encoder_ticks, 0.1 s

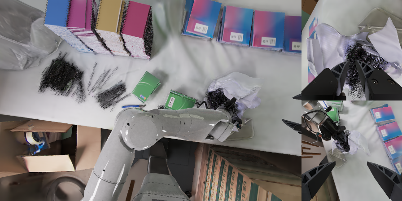R joints 70 -41 -100 -81 67 -2 68, 398 -429 282, 11 33 -94, 94 -34 0, 90. L joints 1 -105 29 -74 -59 35 -2, 392 -278 83, 34 -48 -81, -82 27 -50, 27. Camera 333 83 931, 4 1 -100, 14 -99 -1
2843,1582,907,1128,2810,2026,2827,90,2061,856,2379,1201,1372,2452,2027,27

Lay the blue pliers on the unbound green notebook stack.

2843,1582,907,1128,2810,2026,2827,90,2062,856,2379,1201,1372,2452,2027,28
